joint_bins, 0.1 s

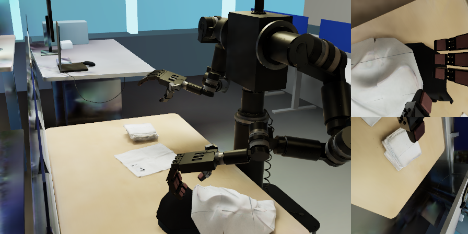R joints 95 -78 -132 -109 -90 86 64, 351 -474 256, 93 2 -37, 1 -100 -1, 117, tips -37 84 167, 68 210 227, 65 238 202, 65 257 170. L joints 66 49 113 92 99 28 35, 492 409 169, -12 -87 -49, -87 -15 48, 58, tips -22 -98 159, -23 -157 170, -29 -180 146, -28 -198 118. Camera 1034 1673 948, -32 -88 -34, -94 34 0

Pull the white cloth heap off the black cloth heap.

128 128 128 128 128 128 128 255 128 128 128 128 128 128 128 128 128 128 128 128 127 127 130 128 128 127 127 120 128 128 128 128 128 128 128 128 128 128 128 128
